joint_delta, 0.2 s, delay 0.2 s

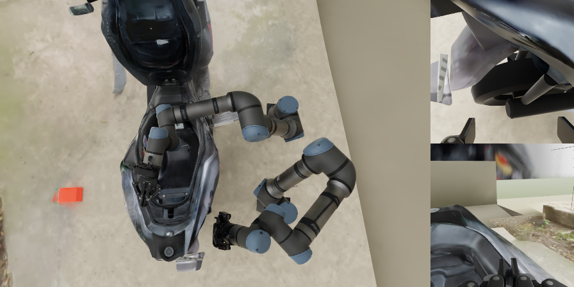R joints 106 -48 52 -162 -26 -21, 689 284 1001, 15 97 -17, 99 -15 0, 9. L joints -43 -54 -110 -85 70 41, 378 375 919, 48 2 -88, 3 -100 0, 87. Camera 391 208 2047, 1 -19 -98, -100 -7 0

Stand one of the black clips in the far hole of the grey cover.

R500503521475499501492
